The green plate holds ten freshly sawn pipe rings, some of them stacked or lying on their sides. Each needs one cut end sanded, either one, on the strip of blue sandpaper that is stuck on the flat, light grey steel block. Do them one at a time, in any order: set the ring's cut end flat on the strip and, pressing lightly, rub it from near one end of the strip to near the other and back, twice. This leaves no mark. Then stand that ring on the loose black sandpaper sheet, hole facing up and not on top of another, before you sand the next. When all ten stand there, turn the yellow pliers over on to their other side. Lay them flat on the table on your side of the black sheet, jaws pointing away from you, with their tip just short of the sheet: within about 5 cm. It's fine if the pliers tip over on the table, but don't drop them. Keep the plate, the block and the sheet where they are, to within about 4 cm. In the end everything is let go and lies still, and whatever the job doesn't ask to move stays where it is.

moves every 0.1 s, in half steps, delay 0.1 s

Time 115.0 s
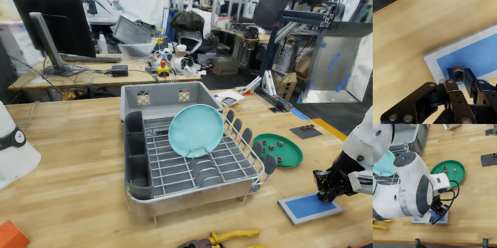C535 R605617326499600501401499516019e622450289

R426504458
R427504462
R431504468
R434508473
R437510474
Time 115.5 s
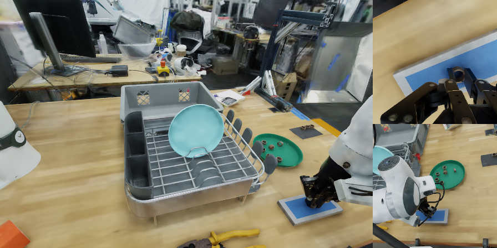C535 R594617322498600502401498515019e617451286

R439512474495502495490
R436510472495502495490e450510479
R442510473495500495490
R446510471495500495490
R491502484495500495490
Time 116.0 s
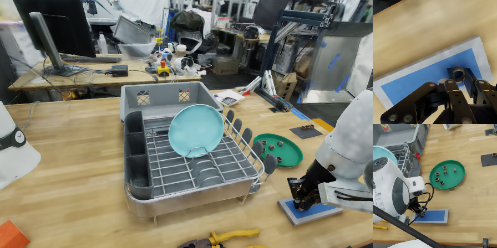C535 R585617320498600502401498515019e612451284

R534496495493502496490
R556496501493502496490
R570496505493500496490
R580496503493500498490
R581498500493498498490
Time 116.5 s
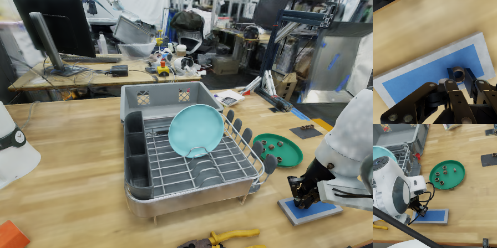C535 R588617322499600502401499516019e612451284

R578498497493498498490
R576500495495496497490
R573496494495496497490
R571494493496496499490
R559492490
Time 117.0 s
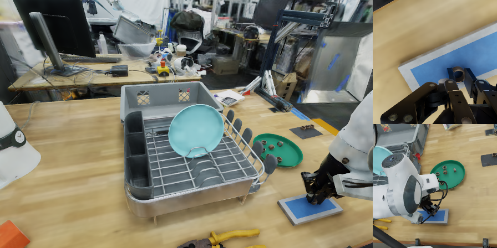C535 R599617325499600501401499517019e618451287

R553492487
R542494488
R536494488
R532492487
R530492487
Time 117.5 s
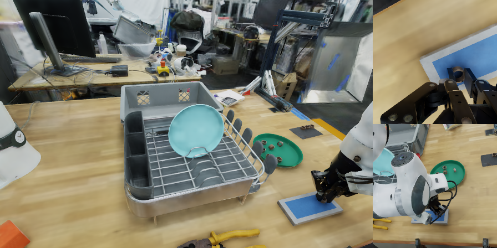C535 R606617326500600501401499517019e622450289

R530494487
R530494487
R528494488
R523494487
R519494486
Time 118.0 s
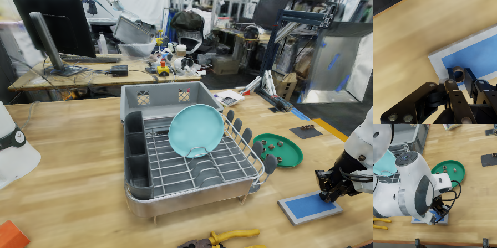C535 R609617327499600500401499517019e624450289

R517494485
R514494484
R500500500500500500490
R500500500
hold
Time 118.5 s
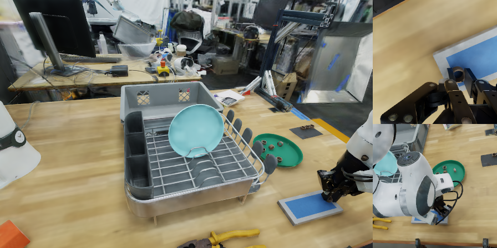C535 R610617327500600500401500517019e624450290

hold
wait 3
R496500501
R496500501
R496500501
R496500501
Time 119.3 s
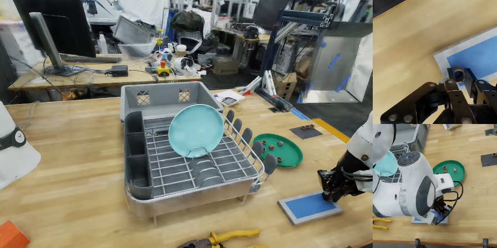C535 R611617327500600500402500518019e624450290

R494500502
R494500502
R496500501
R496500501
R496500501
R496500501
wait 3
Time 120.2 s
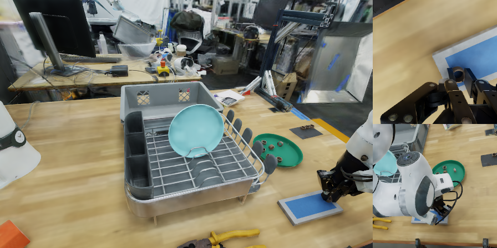C535 R610617327499600500401499517019e624450289

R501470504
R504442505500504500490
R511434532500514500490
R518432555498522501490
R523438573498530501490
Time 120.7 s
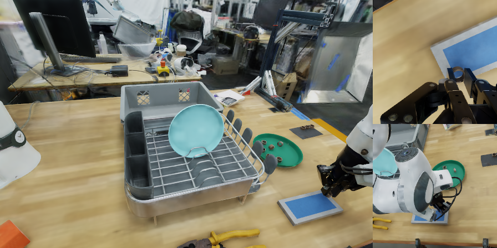C535 R610613330500600502402499519019e625448286

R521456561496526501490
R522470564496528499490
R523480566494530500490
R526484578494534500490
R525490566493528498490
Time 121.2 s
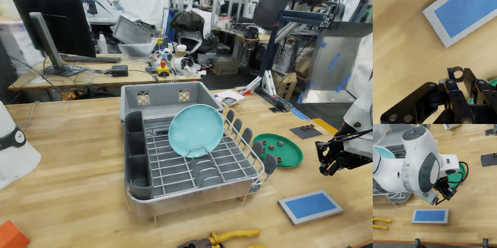C535 R613605344499600503406498534019e628446283

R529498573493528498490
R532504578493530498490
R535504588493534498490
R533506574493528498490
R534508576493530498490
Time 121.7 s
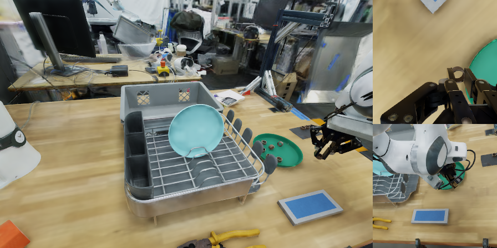C535 R615603358499600503413497549019e627448287

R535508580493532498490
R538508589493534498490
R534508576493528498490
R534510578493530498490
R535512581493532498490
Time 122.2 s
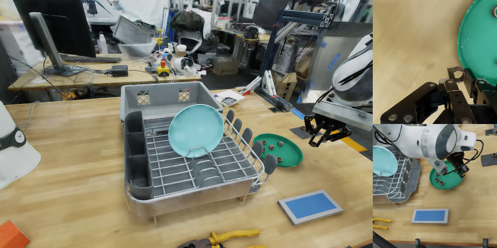C535 R619603373499600503422497562019e626453294

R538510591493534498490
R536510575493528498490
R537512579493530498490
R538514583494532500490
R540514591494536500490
